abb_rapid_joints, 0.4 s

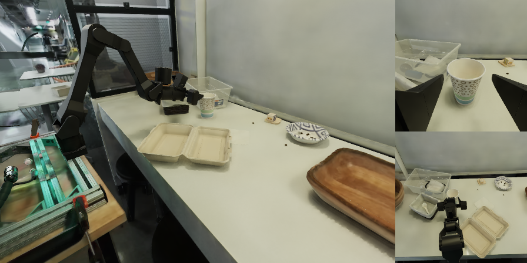R joints 0 120 51 56 5 1, 532 -17 132, 97 -9 -22, -9 -100 1, 76. Camera -60 -685 392, 59 67 -45, 74 -67 -3
MoveAbsJ [-0.2,120.2,51.4,56.3,5.1,0.7], vmax, fine, tool0;
g_MoveTo 76.0;

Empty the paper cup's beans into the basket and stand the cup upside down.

MoveAbsJ [-0.5,126.0,54.8,57.9,4.7,0.8], vmax, fine, tool0;
g_MoveTo 74.9;
